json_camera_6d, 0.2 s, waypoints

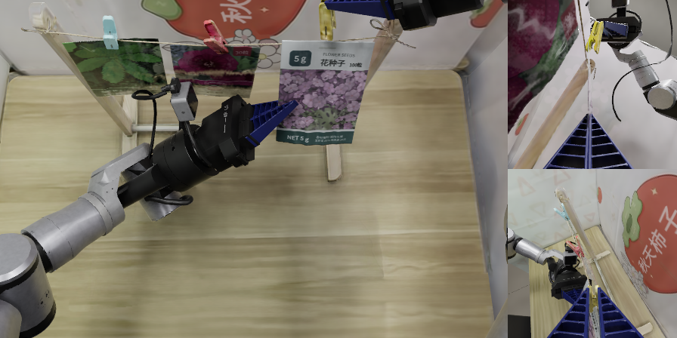R 88 -185 503, -82 -1 58, 31 -85 43, 12. L 50 -91 644, 77 -42 -48, -2 74 -67, 2. Camera 954, 0 -21 -98
{"right": {"position": [0.088, -0.185, 0.503], "rotation": [-0.486, -0.529, -0.696, 0.313, -0.848, 0.427], "gripper": 0.012}, "left": {"position": [0.050, -0.091, 0.644], "rotation": [-0.636, -0.526, -0.564, -0.019, 0.742, -0.670], "gripper": 0.002}}

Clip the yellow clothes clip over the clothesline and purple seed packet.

{"right": {"position": [0.086, -0.188, 0.513], "rotation": [-0.527, -0.457, -0.716, 0.272, -0.889, 0.368], "gripper": 0.005}, "left": {"position": [0.051, -0.092, 0.646], "rotation": [-0.635, -0.529, -0.563, -0.017, 0.738, -0.675], "gripper": 0.000}}
